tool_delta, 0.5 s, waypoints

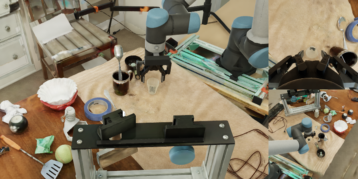R 78 833 997, -1 100 0, -100 -1 -7, 68. Camera 910, 0 67 75, 100 0 0

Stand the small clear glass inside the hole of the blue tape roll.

R500498514502499500479
